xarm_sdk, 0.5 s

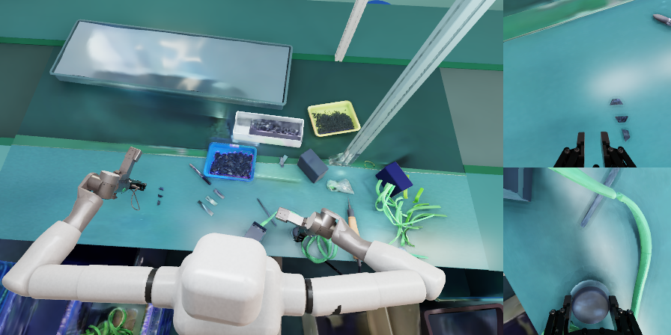R 232 -248 35, 5 14 -99, 92 -40 -1, 47. L 382 431 103, 33 -9 -94, -28 -96 0, 19. Camera 23 -46 1250, 38 1 -93, 6 -100 1
right.set_servo_cartesian([232.4, -248.5, 35.3, -179.2, -8.7, 66.3])
right.set_gripper_position(565)
left.set_servo_cartesian([381.9, 431.0, 103.3, -179.9, -19.8, -16.5])
left.set_gripper_position(234)

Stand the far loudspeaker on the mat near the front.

right.set_servo_cartesian([239.1, -246.7, 58.5, -179.7, -8.9, 66.4])
right.set_gripper_position(359)
left.set_servo_cartesian([381.6, 430.8, 103.1, -179.9, -19.8, -16.6])
left.set_gripper_position(238)
